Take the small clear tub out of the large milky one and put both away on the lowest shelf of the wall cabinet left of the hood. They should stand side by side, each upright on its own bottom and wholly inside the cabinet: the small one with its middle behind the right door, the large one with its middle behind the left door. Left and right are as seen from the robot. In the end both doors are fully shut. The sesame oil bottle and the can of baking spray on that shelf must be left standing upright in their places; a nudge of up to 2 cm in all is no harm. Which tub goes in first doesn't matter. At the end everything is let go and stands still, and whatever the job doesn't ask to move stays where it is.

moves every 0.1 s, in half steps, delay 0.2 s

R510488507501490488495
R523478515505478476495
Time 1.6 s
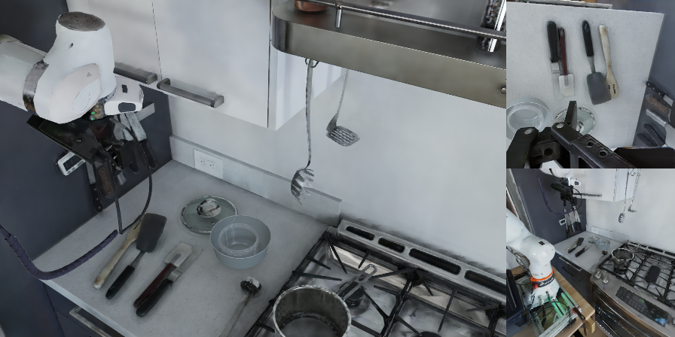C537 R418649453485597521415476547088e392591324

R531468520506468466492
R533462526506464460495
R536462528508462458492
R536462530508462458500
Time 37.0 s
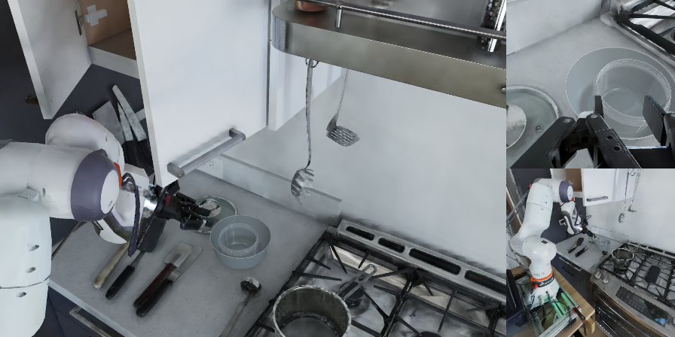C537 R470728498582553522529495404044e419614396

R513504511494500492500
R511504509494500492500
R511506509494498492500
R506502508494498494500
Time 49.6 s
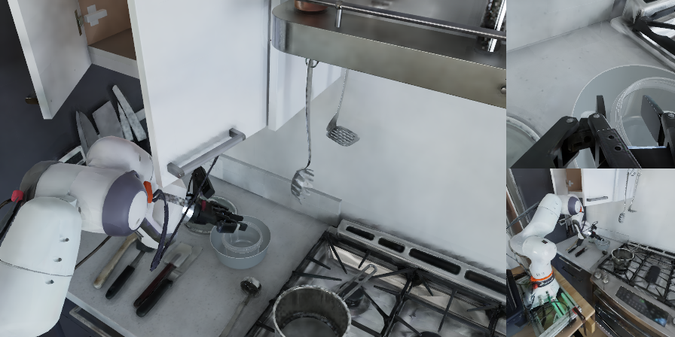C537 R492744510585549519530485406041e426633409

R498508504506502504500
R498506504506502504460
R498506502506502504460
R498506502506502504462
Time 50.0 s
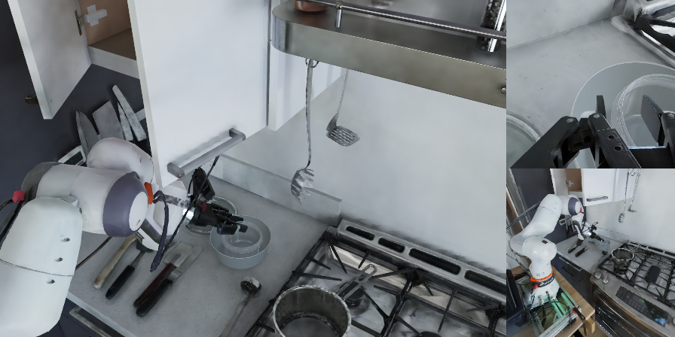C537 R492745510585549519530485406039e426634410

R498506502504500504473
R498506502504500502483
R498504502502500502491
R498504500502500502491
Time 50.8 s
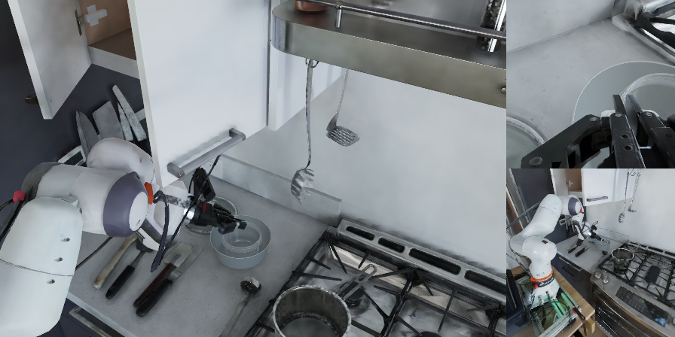C537 R492745510585549520529488405009e426634410

R498504498
R498504498
R498504496
R498504496
R498504496
R498504496
R498504496
R498504496
R498502496
R498502496
R498502496
R498502496
R498502496
R498502496
R498492494
R498480494
R496462492
R494444492
R494420492
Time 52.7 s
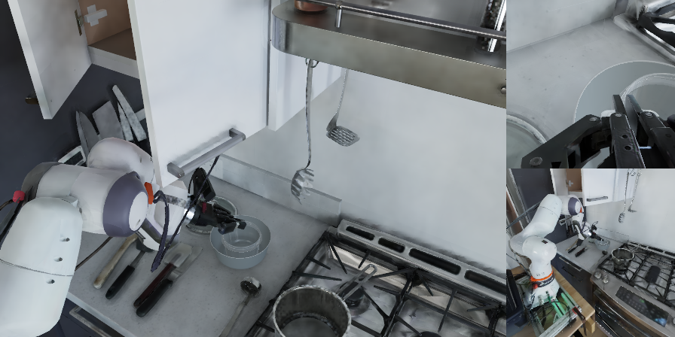C537 R492745510584550521530488405009e426634409

R494394494
R490368493
R485350491
R489378489
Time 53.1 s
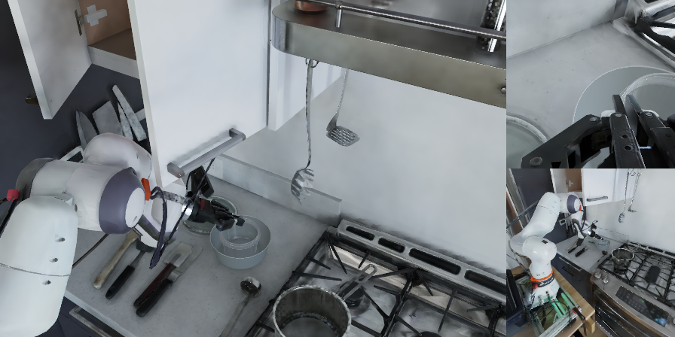C537 R491740510584550521531489405009e425630407

R493412486
R499446486496504496491
R503466488496504496491
R504472494496504496491
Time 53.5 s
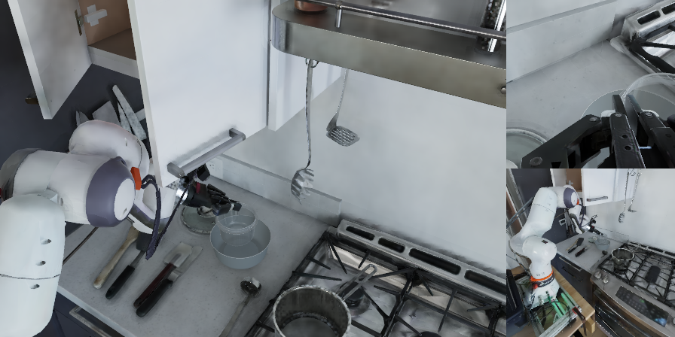C537 R489726510583550522531490405009e423622402

R506468496496504496491
R506466498496504496491
R504470500
R502482502
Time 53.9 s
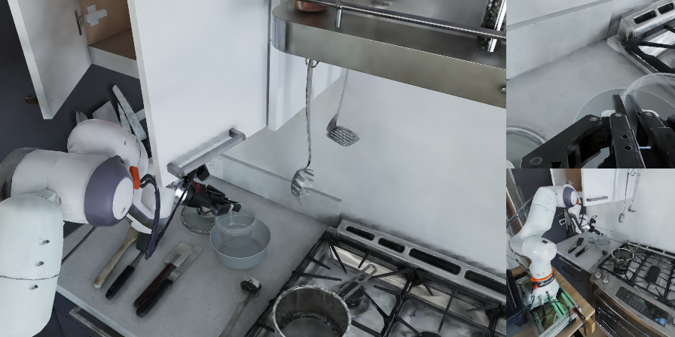C537 R489726508584551521530489405009e423621402

R500494502
hold
R502506502
R502506502
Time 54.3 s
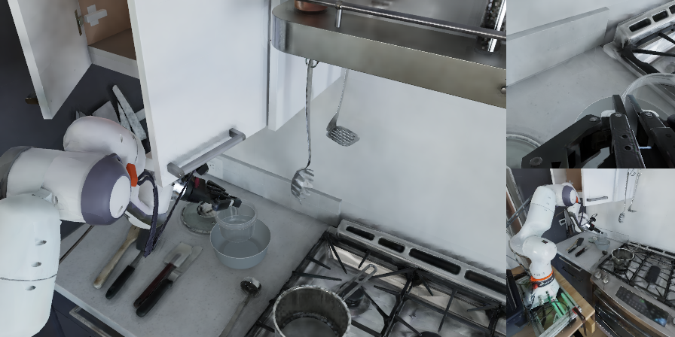C537 R489722508585550520529488405009e422620401

R502506502
R502506502
R502506502
R502506502
R502504502
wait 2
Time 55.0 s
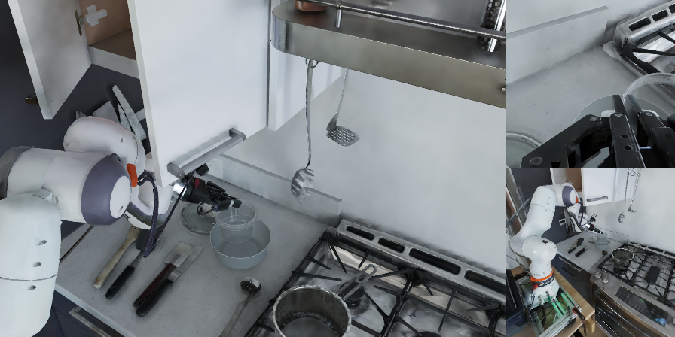C537 R489722508585550519529487405009e422620401

R502500504
R502500504
R482456491502494500491
R463414476502486500491
R444376461500480500491
R429350446500476500491
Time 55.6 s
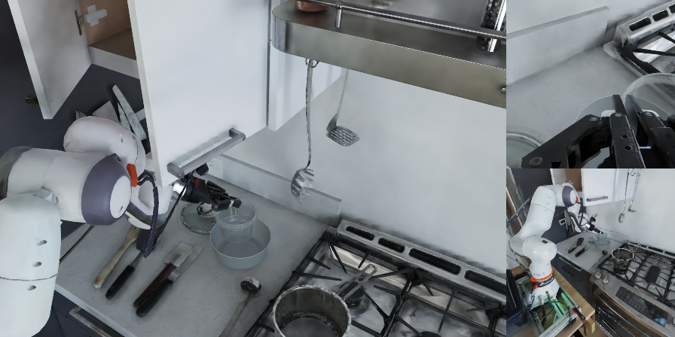C537 R489721509585550520529488405009e422618400

R441382447500480500491
R441384439500482502491
R439386437498480502491
R435374437498480502491
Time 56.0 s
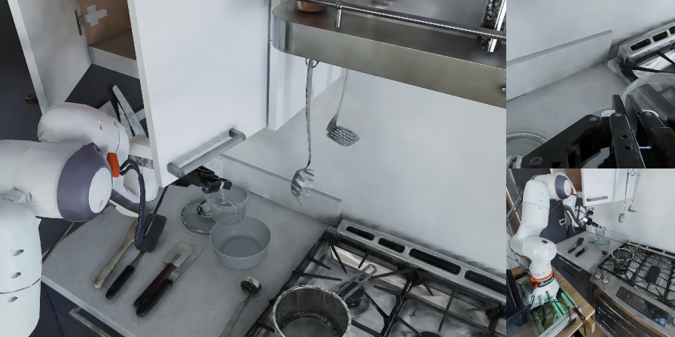C537 R482702507583548527537488408009e418608390

R431360438498478502491
R429350438498478502491
R431350440498480502491
R433350443498480502491
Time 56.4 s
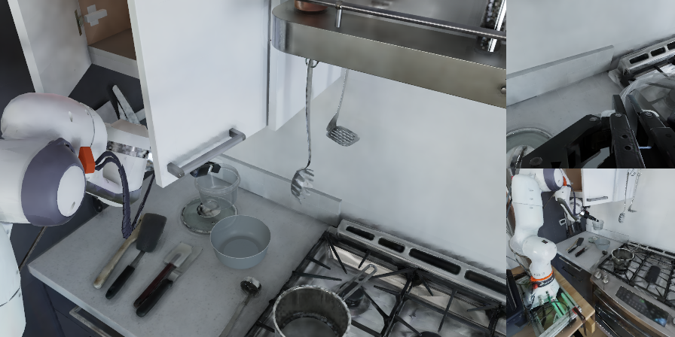C537 R474684502581548534545488411009e413598376

R435354447498480502491
R439354453498482502491
R442356459500482502491
R446356465500482502491
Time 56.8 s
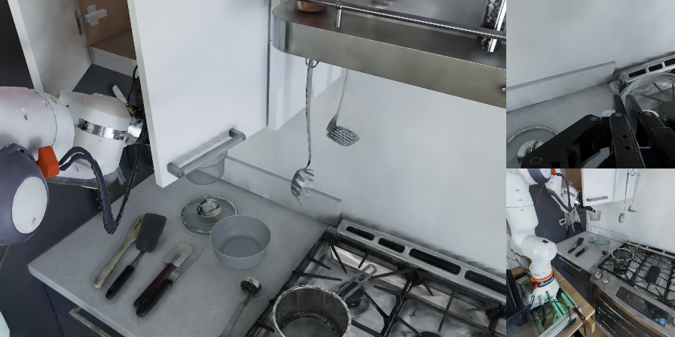C537 R466660497577549540552488415009e408592360

R448356471500484502491
R453354476500484502491
R455350482500486500491
R459348486498488500491
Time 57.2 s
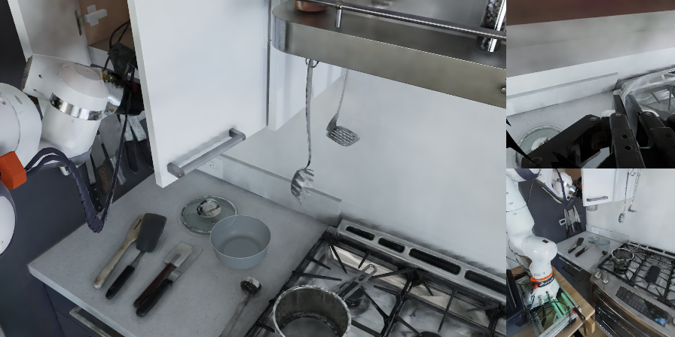C537 R458637494574550546558489419009e404589347

R461348490498488500491
R477356523498486500491
R495366556498484500491
R518412581498484500491
